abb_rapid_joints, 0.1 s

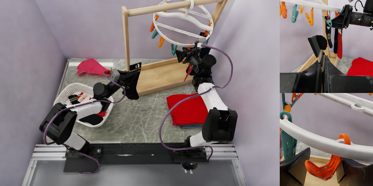R joints -3 85 64 31 -30 6, 472 -238 366, 87 46 15, 47 -89 -1, 46. L joints -33 87 41 73 21 -10, 331 10 337, 50 -75 44, -83 -56 -2, 4. Camera -176 5 957, 52 -2 -85, 0 -100 2
T_ROB_R: MoveAbsJ [-3.1,85.3,64.4,31.3,-30.1,5.8], vmax, fine, tool0;
T_ROB_R: g_MoveTo 45.9;
T_ROB_L: MoveAbsJ [-32.7,87.0,41.5,72.9,21.4,-9.7], vmax, fine, tool0;
T_ROB_L: g_MoveTo 4.4;

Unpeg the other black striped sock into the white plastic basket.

T_ROB_R: MoveAbsJ [-3.1,85.3,64.4,31.3,-30.0,5.8], vmax, fine, tool0;
T_ROB_R: g_MoveTo 45.4;
T_ROB_L: MoveAbsJ [-32.8,87.1,41.5,71.8,20.2,-9.3], vmax, fine, tool0;
T_ROB_L: g_MoveTo 0.0;
